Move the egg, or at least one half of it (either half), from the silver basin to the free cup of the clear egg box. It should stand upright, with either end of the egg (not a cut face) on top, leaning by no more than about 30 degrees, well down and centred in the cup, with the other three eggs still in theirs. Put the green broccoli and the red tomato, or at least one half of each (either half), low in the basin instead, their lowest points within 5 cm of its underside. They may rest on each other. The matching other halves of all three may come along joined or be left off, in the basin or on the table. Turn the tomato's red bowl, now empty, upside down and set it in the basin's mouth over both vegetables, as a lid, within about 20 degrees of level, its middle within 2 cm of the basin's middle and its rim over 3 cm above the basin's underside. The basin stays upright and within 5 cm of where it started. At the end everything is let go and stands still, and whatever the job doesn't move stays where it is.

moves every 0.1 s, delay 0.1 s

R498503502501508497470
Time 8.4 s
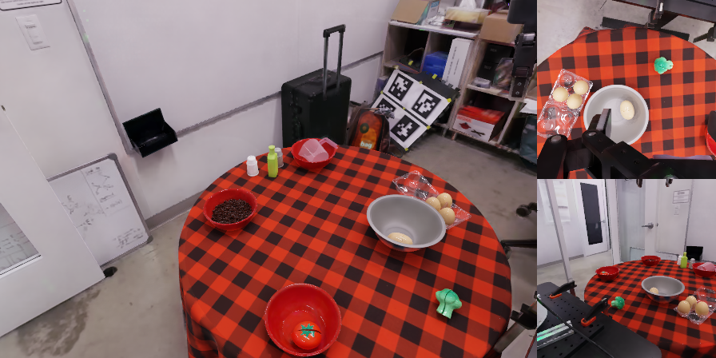C538 R605565382508598483438492422082e647478286

R495506504502515495470
R493512506504522493474
R491517508505525491484
R491521510505526490493
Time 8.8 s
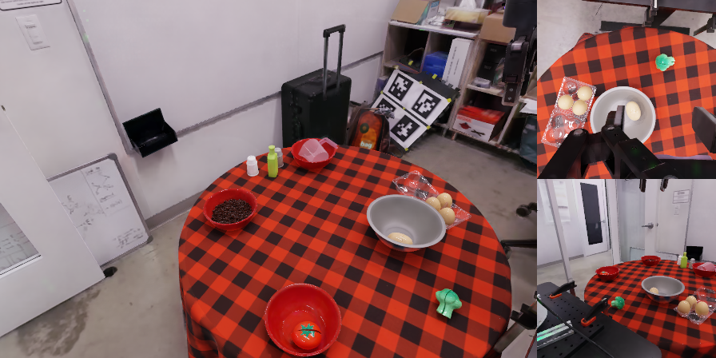C538 R603567383510598483428495431056e646478287

R492525511505527490500
R493528512505527490500
R494529512505527489500
R494531512505527489500
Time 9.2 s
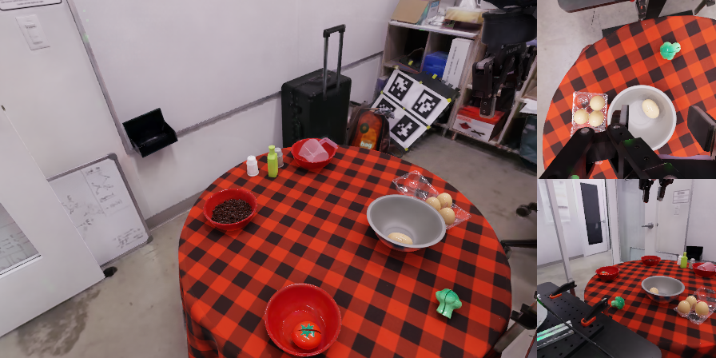C538 R600573384513598483414503449053e642478290

R494531512506527489500
R493532512506527489500
R493532512506527489500
R493532513505527490500
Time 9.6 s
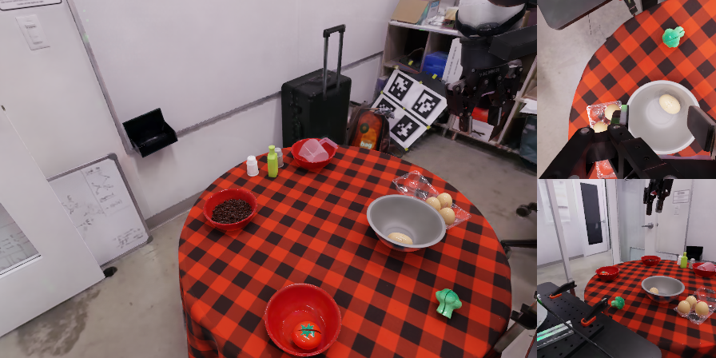C538 R597584387518597483404514478053e636479297

R492532514505527490500
R491532515505526490500
R490533515505526489500
R489533515505527489500
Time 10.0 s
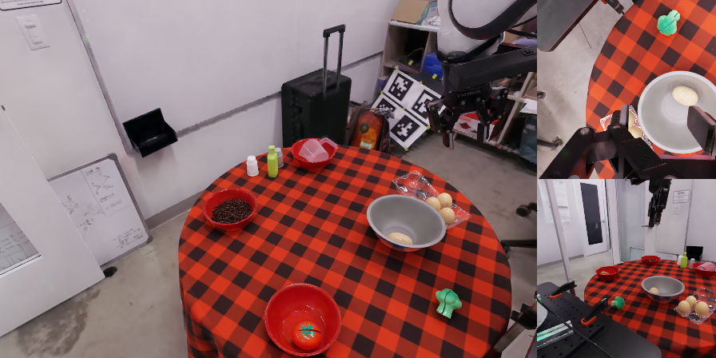C538 R594594388522596481403523505053e631481303

R489534515505527489500
R488534515505527490500
R487534515505527490500
R486534514505527490500
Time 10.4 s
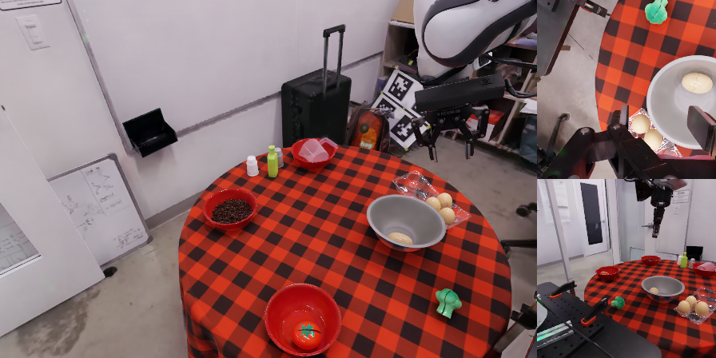C538 R592604391526594479410532531053e624485311

R485534514505527490500
R484535513505527491500
R484535513505528491500
R485535513504528492500
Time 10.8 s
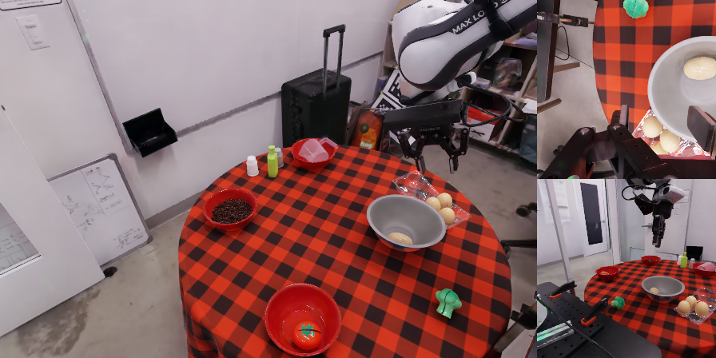C538 R589614394530593476425538555053e617490318

R485535514504528492500
R485535514504528491500
R485535514505528491500
R485534513505528491500
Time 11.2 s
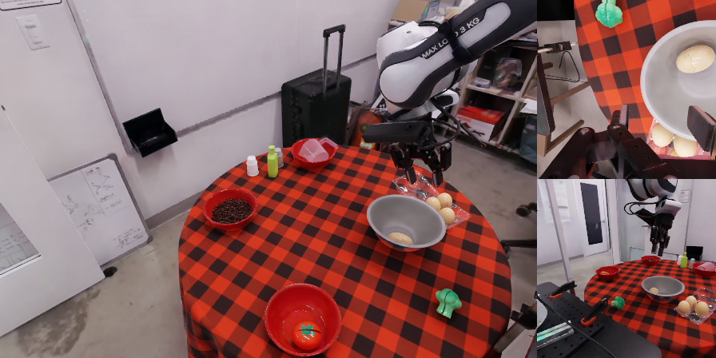C538 R586625396530591472446541574053e611497325

R485534512505527491500
R486533512505527491500
R486532513504528491500
R486531512504528491500
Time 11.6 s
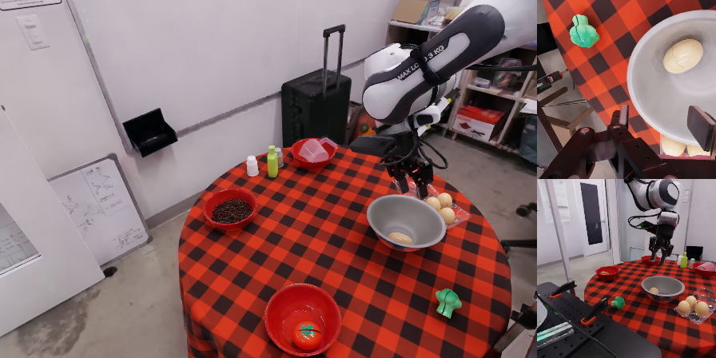C538 R582635398530590468472541587053e605505331

R487530512504528491500
R487528510504527490500
R488526509503527490500
R488523508503528490500
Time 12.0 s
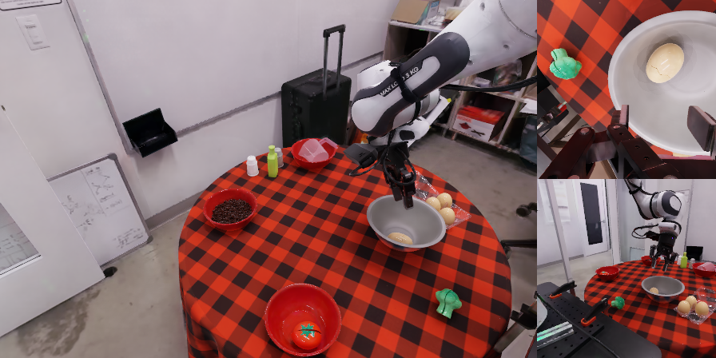C538 R580643401528589465496538593053e600512335

R488520507503527491500
R491512506502520493500
R494510502501514495500
R496508499500510496500
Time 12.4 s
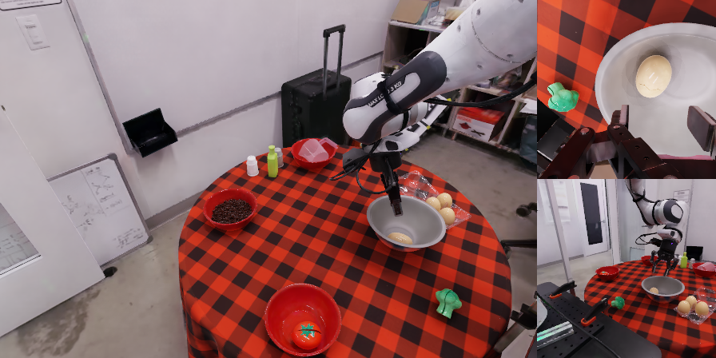C538 R577651402526588462524533592053e597520339

R498507497499508497500
R498506497499506498500
R499506497499506498500
R498506497500506498500
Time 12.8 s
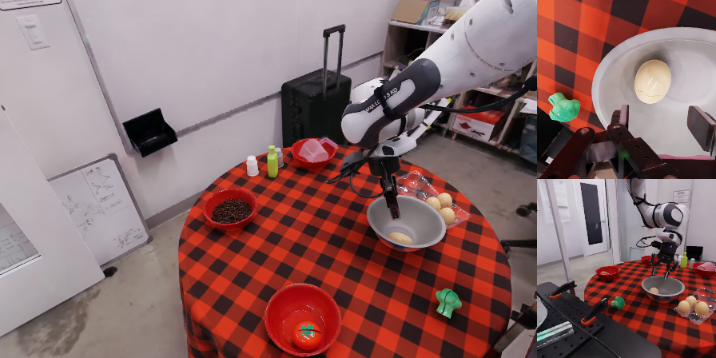C538 R577654402526588460530532590053e596522339

R498507497500506498500
R498504498500504499500
R497502499
R497500501
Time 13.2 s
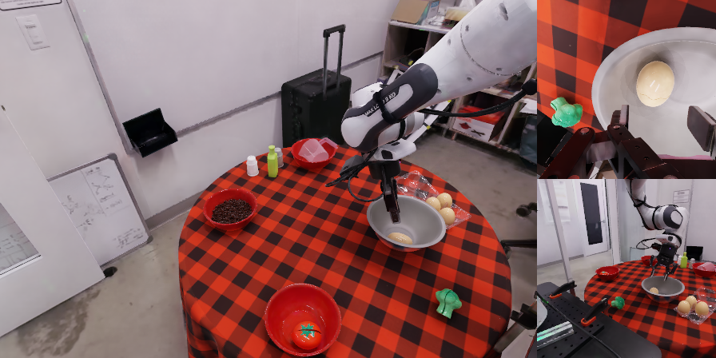C538 R578656401526587459534531589053e595523340

R497499502
R497499502
R497499501
hold
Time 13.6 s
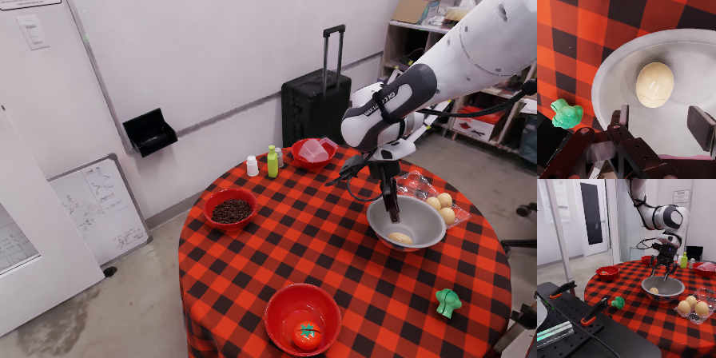C538 R577656401525588459535531588053e595524340

hold
hold
hold
hold
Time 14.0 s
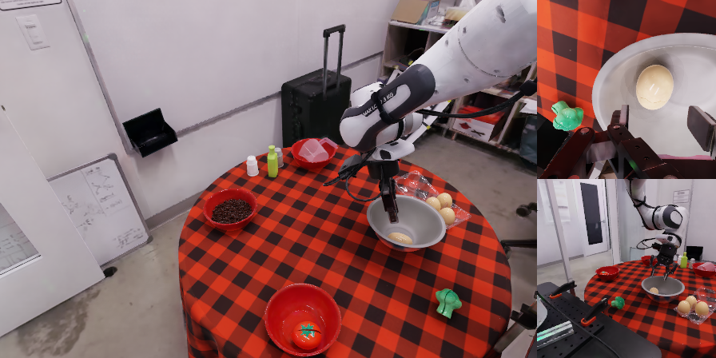C538 R577656401525588459536531588053e594524339

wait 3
R504513494499501499500
R507524491499502498500
R508525491
R508528490
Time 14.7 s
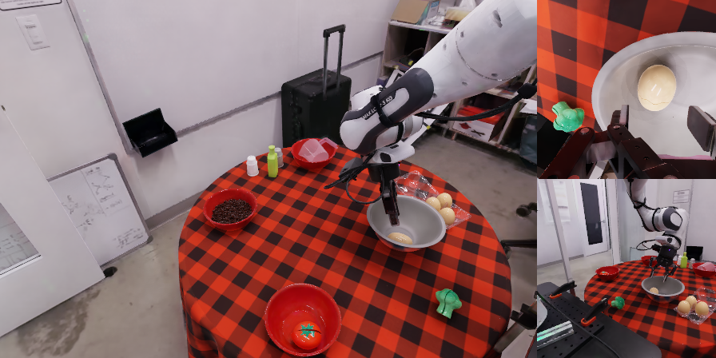C538 R578659400526587458537532587053e594525340

R506526492
R504524493
R504521493
R502516494502501501500
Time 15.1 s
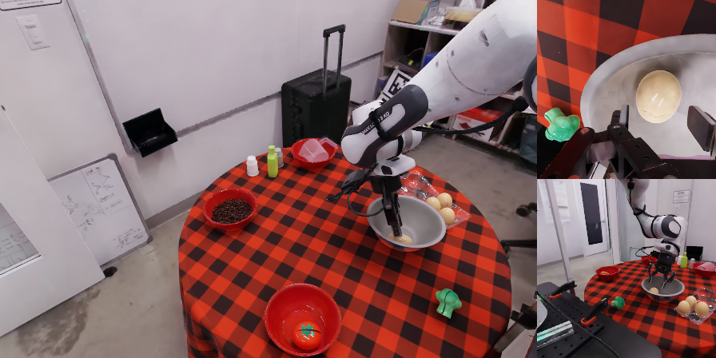C538 R580666397527586456538532587053e593529341

R502513496
R502511499
R502509500
R503510502
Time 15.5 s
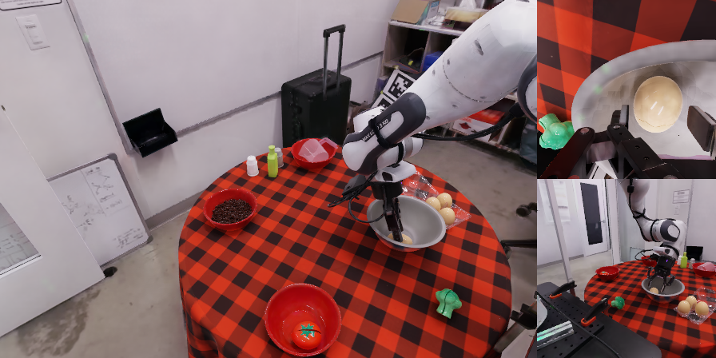C538 R581669396527586456539532587053e592531341

R503510503
R503510504
R502508504
R501506504
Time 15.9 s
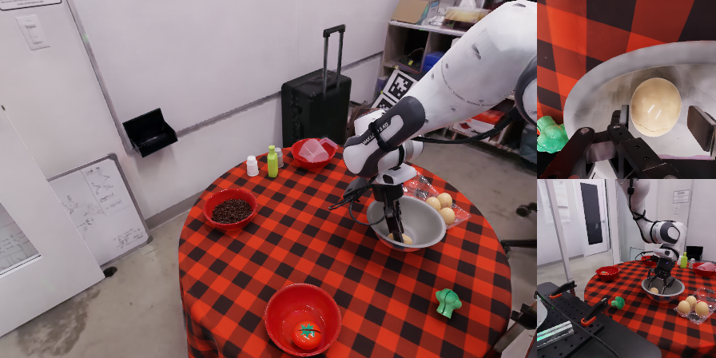C538 R582671396527586457539531587053e592532342

R500505504
R499504503
R499503502
R499502500
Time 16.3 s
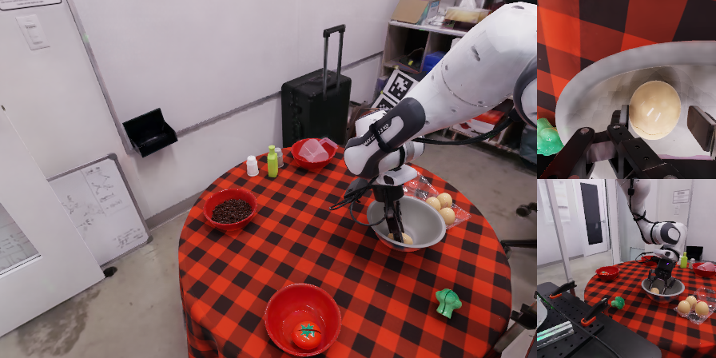C538 R582672397527586457539530587053e592532342

R499501499
R499501498
hold
hold
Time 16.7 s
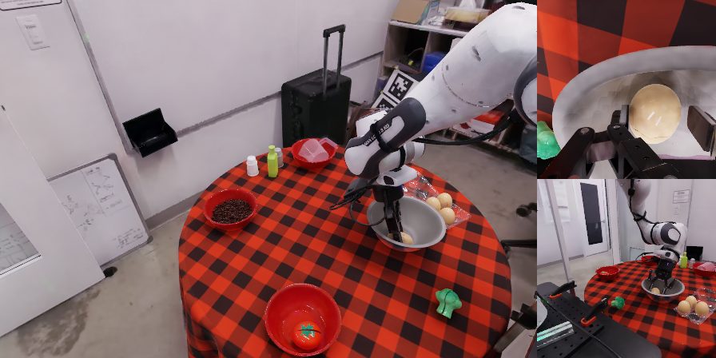C538 R582673398526587458539530587053e592532343

hold
hold
hold
hold
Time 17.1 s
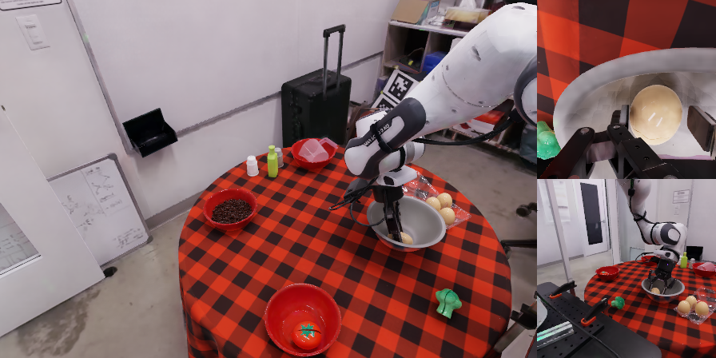C538 R582673397526587458539531587053e593532343

hold
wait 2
R500499500500500500460
R500499500500500500460
R500500500500500500460
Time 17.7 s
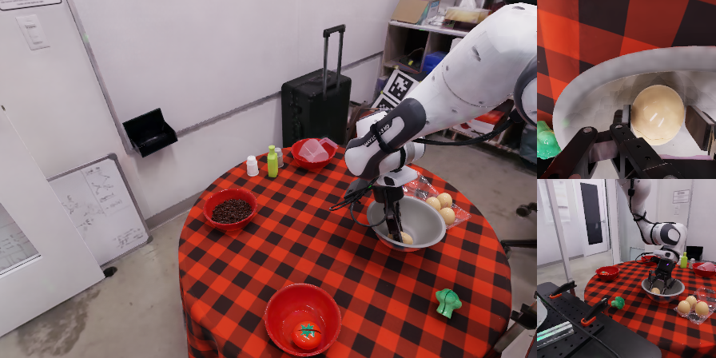C538 R582673397526587458539531587050e593532343

R500500500500500500460
R499490502500500500460
R497479505500500500460
R499469508502500504490
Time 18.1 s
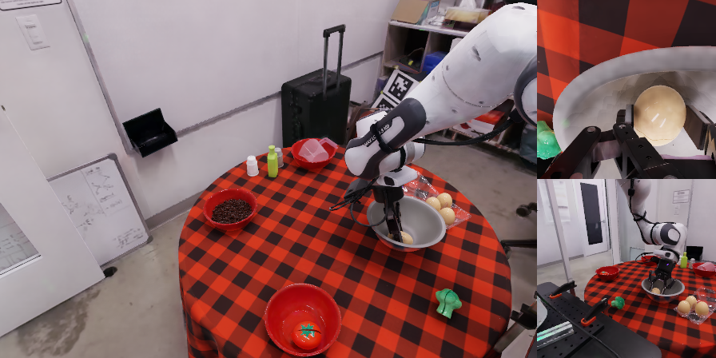C538 R582673397526587458539531587045e593532342

R501461509504500508490
R510458509507501514490
R516459508509502519490
R524461506510502522490
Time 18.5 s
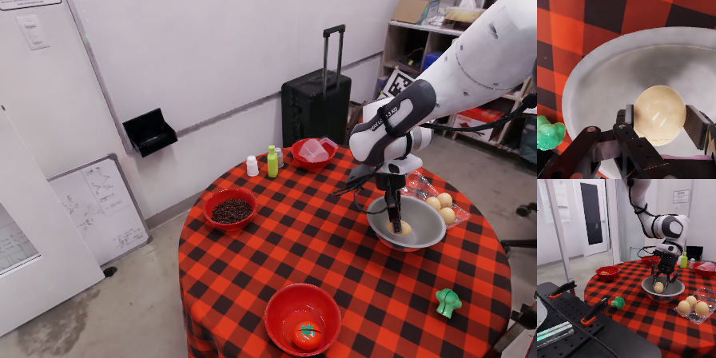C538 R581666401521590462536529589045e595526341

R528463504511502523490
R529466503511502523490
R529468502511502524490
R529470503512501524490
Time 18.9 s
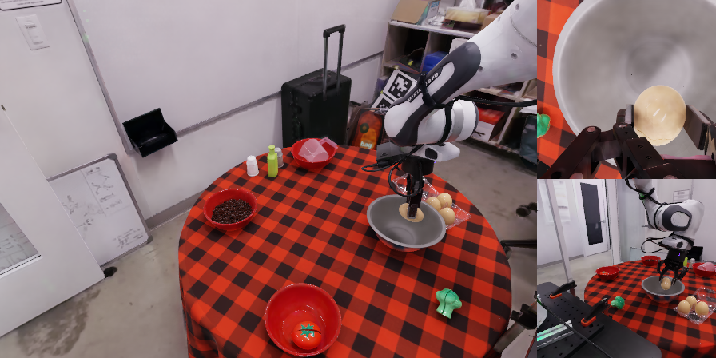C538 R588658407500596473532526591045e606513339

R530472505512501524490
R532475506512501523490
R532477508512501523490
R532481509513501523490
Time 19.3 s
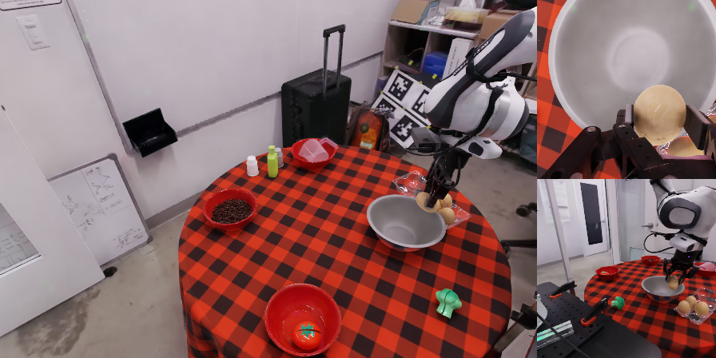C538 R598651410476596485527522594045e619504338

R532484510513501523490
R532488511513501523490
R531490512513501523490
R528494512512501524490
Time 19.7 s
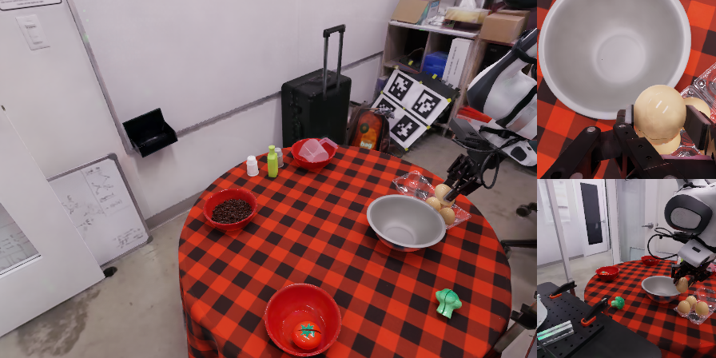C538 R610648413455589498524515596045e633500339

R526497514512500524490
R516500511508500518490
R513506512508500517490
R507510514507500516490
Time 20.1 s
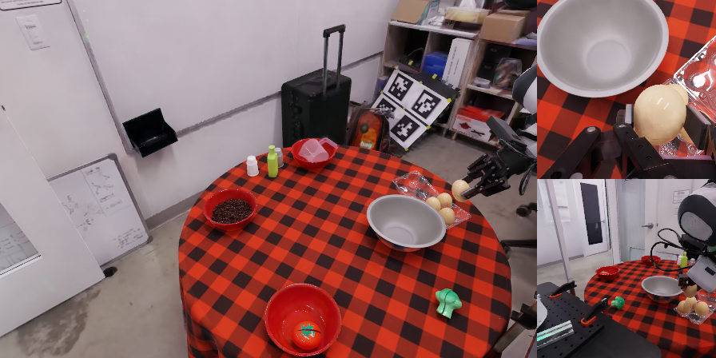C538 R621646415436576509523507597045e646502341

R506512515507500516490
R504511514505500513490
R504511514504500512490
R502511513504500511490
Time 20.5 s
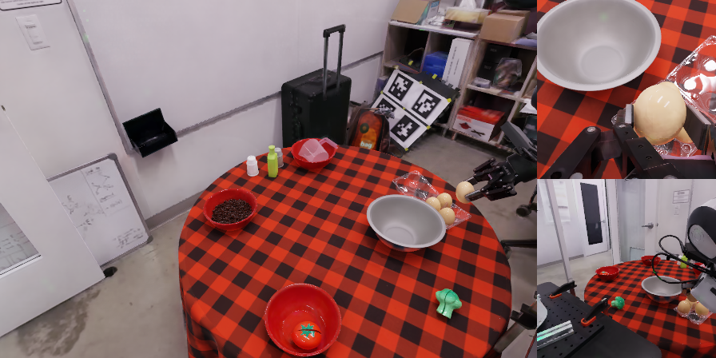C538 R624649416427567514522504597045e652506344

R500510513504501510490
R501511512504501510490
R501510511504501510490
R502510511504501510490
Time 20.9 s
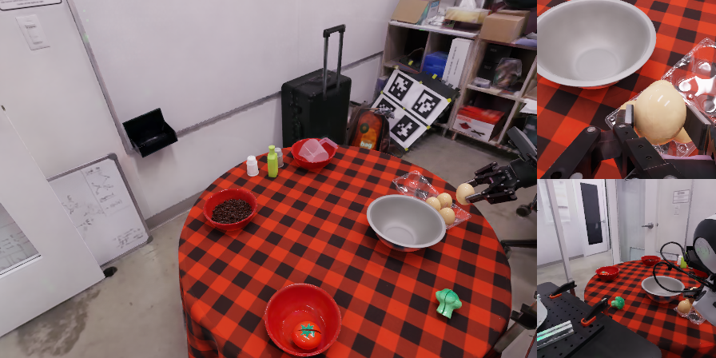C538 R625651417423562516522502598045e655509346

R502509511503501509490
R500507510502500507490
R499505509501500505490
R497502509500500504490
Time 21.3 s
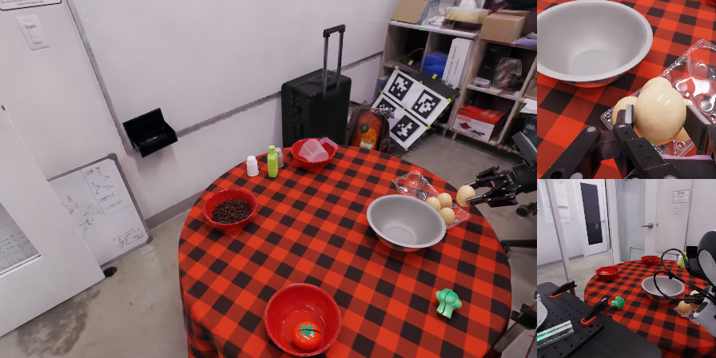C538 R627653418420557519522499597045e658513348

R497501508500500504490
R497500507500500504490
R498501506500500503490
R499502505
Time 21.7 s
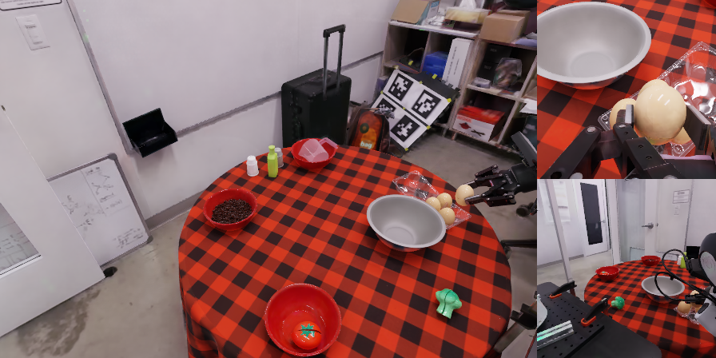C538 R626653419419555519522499598045e659514349

R500503504
R500502502
hold
hold
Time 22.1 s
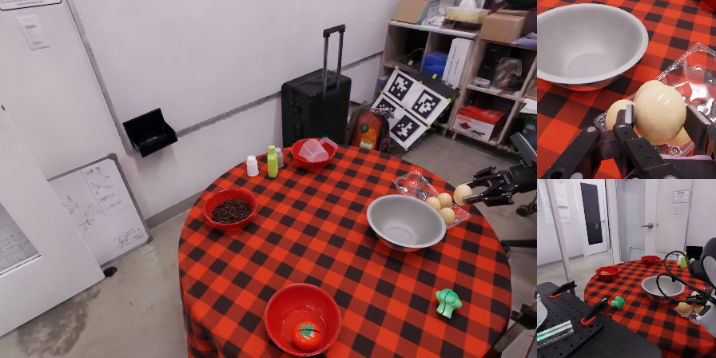C538 R626654420418554519522499598045e659516350

hold
R500498499
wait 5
R501506499500499503490
R502514499500497506490
R502515499500497506490
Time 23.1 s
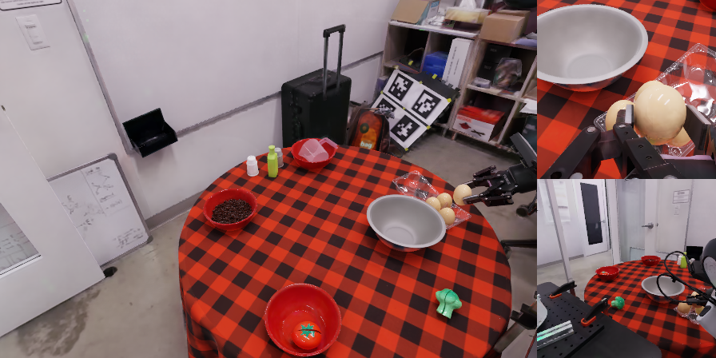C538 R626654420417553519522500598045e660517350

R503522500501496505490
R503525500502495504490
R502524500502495504490
R501520500502495503490
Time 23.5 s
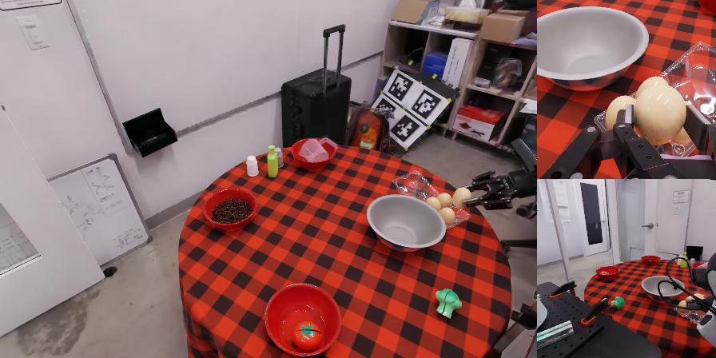C538 R626657420414548518521501598045e662521352

R501518499502495502490
R501516499502496500490
R501516498502496500490
R501516498502496500490
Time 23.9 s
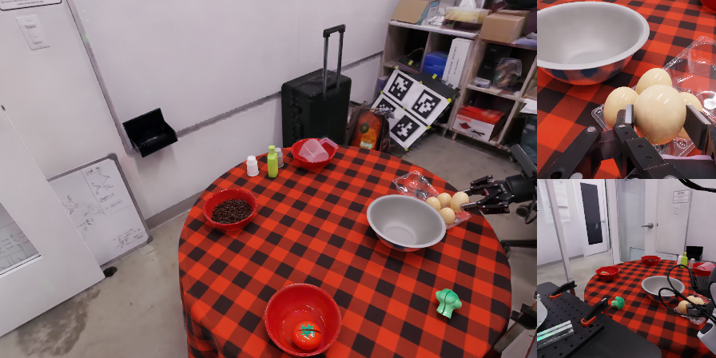C538 R626661420413546517520502598045e663526354

R501517498502496500490
R501515498502496500490
R501512498502496500490
R501510497502497500490
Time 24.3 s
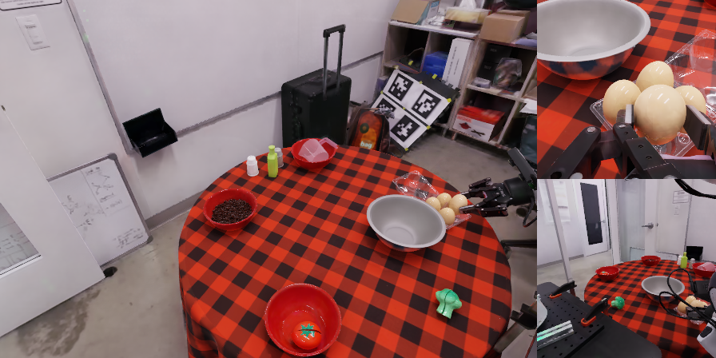C538 R626664421413546517520502598045e663528355

R501507497502497500490
R501506497502497500490
R501505498501497500490
R501504499
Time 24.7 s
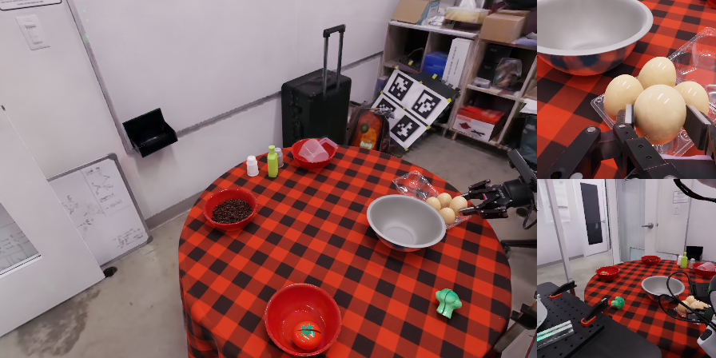C538 R626665420413546516518501598045e664529356

R500502500
hold
hold
hold
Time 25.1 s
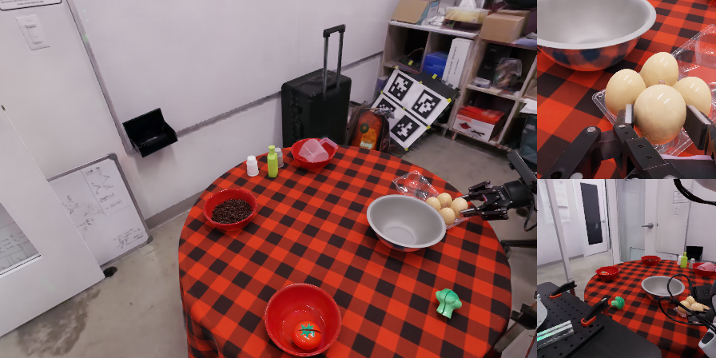C538 R627666420412546515517500599045e664530356

hold
hold
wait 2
R500499499500500499514
R500499499500500499508
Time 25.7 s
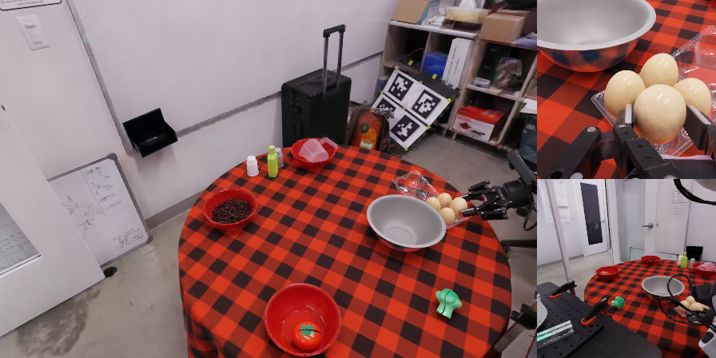C538 R626666420412546515517500599045e664530356

R500499499500500499508
hold
R506489498
R512479497
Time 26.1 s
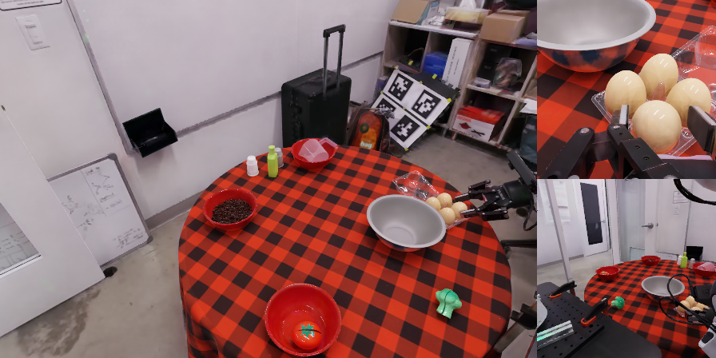C538 R626666420412546515517500599053e664530356

R515470494500498498500
R515463489500497497500
R505464475501491493500
R494467463501486490500
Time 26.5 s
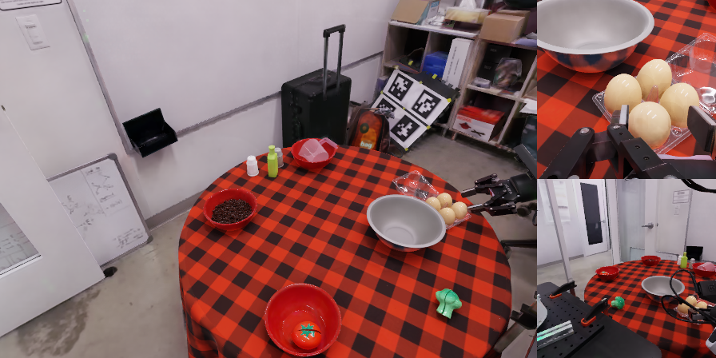C538 R630661420413547514515498599053e665527354

R490476467500488491500
R485482463501487489500
R483487459503486487500
R485491461503487488500
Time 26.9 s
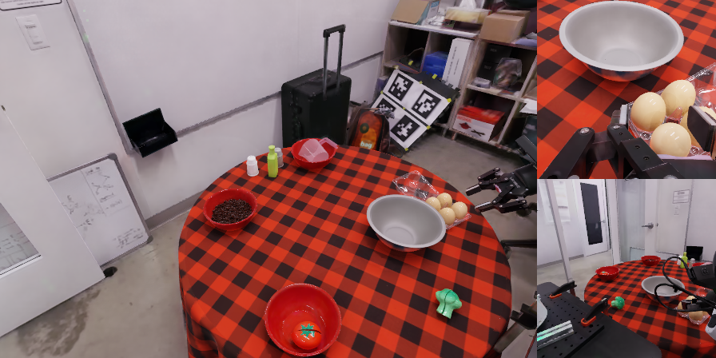C538 R627653411416553503500496600053e660516350

R484491458504486488500
R483490456504485487500
R485491458504486488500
R484491456504485487500
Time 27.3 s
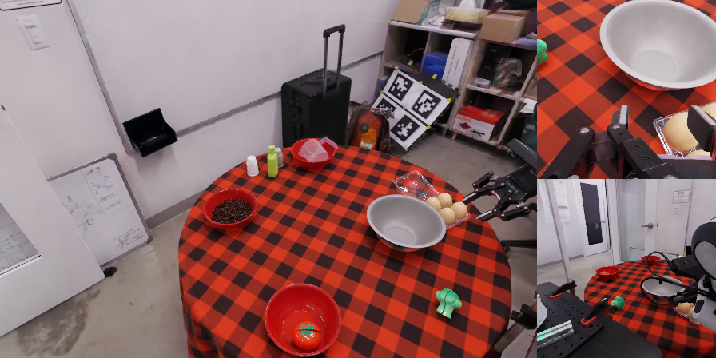C538 R622652402421561493487494599053e655510347

R483491455505485487500
R484491458505486488500
R483492457505486488500
R482492456505485487500
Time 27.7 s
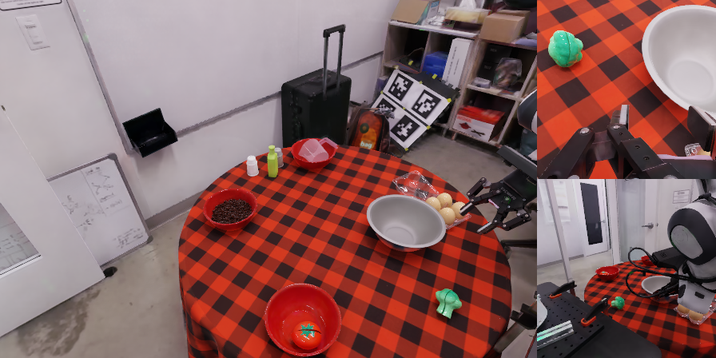C538 R615651389431570483469493595053e647502341

R483493459505486488500
R481493458505485488500
R480494457505484488500
R484495462505486489500
